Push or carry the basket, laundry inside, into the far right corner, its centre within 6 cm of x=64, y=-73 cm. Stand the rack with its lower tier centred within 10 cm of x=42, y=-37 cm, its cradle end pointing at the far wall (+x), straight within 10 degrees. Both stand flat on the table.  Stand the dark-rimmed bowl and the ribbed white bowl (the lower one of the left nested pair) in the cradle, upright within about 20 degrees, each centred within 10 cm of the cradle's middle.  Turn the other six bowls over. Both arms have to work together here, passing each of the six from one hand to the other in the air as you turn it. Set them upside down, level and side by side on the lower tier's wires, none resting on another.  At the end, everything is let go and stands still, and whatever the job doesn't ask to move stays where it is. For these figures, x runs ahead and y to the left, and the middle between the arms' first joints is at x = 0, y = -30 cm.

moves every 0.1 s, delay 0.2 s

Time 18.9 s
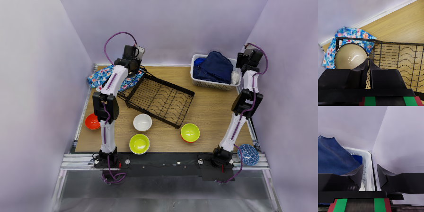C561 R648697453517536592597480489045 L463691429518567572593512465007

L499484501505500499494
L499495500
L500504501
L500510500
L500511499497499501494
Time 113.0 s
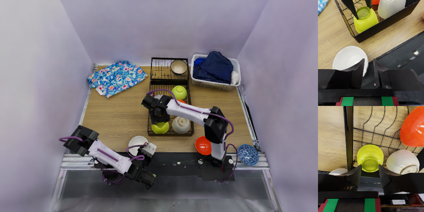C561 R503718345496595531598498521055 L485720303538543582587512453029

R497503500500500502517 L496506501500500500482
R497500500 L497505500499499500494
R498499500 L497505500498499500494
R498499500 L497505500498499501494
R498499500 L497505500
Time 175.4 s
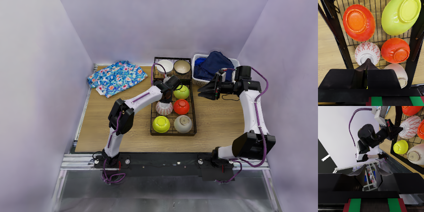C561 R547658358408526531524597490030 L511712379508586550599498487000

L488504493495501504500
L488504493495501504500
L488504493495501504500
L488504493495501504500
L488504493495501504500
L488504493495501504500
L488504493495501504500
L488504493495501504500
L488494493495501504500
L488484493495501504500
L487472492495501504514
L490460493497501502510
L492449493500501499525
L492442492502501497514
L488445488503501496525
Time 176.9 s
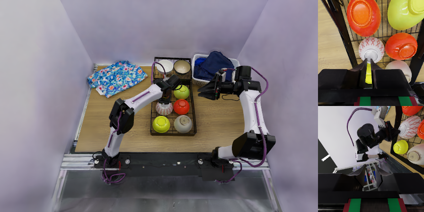C561 R547658358408526531524597490030 L507710376502590544599504487013

L486447485503501495515
L489451488505501494511
L494454493506501493500
L498462497506501493500
L500469499505501494500
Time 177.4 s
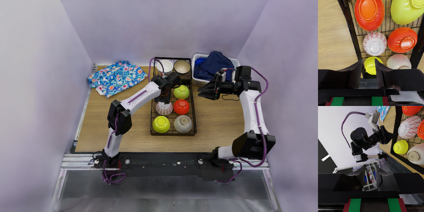C561 R547658358408526531524597490030 L503702372500591542599506487040

L501471500505501494500
L501471500505501494500
L502472501505501494500
L502474501505501494500
L503481502504501495500
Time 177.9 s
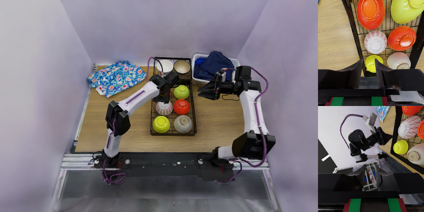C561 R547658358408526531524597490030 L502699371500590543599506487040

L503492502502501497500
L503501502
L503506502
L503506502
L503506502
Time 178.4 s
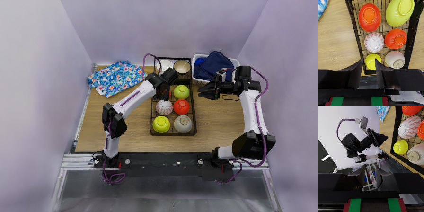C561 R547658358408526531524597490030 L502692371505588547599502486040

L502506503
L502506503
L502505502
L501506501
L501506501
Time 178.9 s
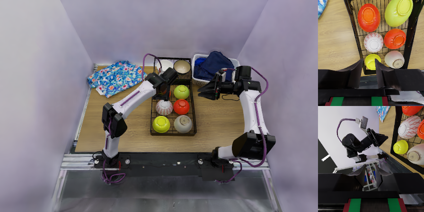C561 R547658358408526531524597490030 L502692372506588547599501486040

L500505501
L500504500
hold
hold
hold
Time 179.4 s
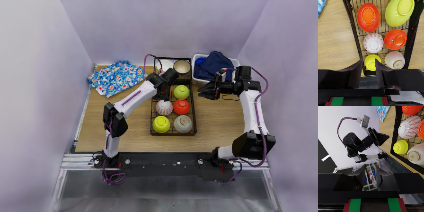C561 R547658358408526531524597490030 L503693372505588546599501486040

hold
hold
hold
hold
hold
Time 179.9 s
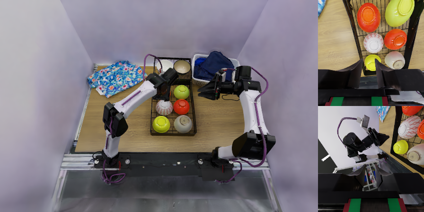C561 R547658358408526531524597490030 L503693372505588546599501486040

hold
hold
hold
hold
hold
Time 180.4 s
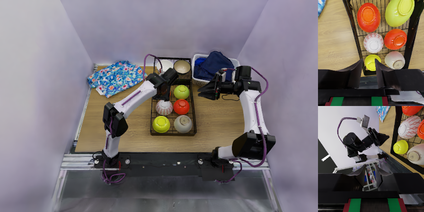C561 R547658358408526531524597490030 L503693372505588546599501486040

done
